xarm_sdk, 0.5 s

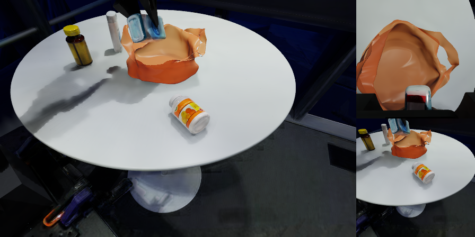R 444 -15 150, 48 -23 -85, 27 -88 39, 38. Camera 149 -347 312, 53 40 -75, 64 -77 3
arm.set_servo_cartesian([443.7, -15.3, 150.3, 155.1, -21.0, 26.5])
arm.set_gripper_position(436)

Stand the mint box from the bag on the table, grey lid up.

arm.set_servo_cartesian([384.6, -12.8, 160.7, 150.4, -2.2, 48.0])
arm.set_gripper_position(219)
